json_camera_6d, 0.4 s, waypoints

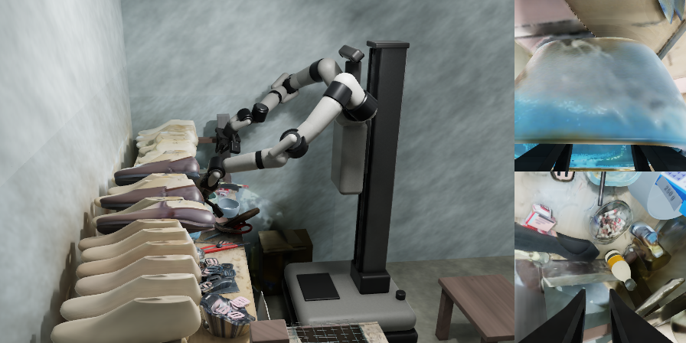R -159 -87 2064, -46 72 51, -83 -15 -54, 19. L -263 188 1812, -47 86 21, 20 33 -92, 46. Camera 859, 0 -94 -34
{"right": {"position": [-0.159, -0.087, 2.064], "rotation": [0.320, 0.674, -0.665, -0.826, -0.145, -0.545], "gripper": 0.019}, "left": {"position": [-0.263, 0.188, 1.812], "rotation": [0.861, 0.391, 0.326, 0.196, 0.335, -0.922], "gripper": 0.046}}

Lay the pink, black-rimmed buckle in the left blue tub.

{"right": {"position": [-0.159, -0.087, 2.064], "rotation": [0.320, 0.675, -0.665, -0.825, -0.146, -0.545], "gripper": 0.020}, "left": {"position": [-0.247, 0.149, 1.806], "rotation": [0.858, 0.398, 0.324, 0.191, 0.338, -0.922], "gripper": 0.045}}
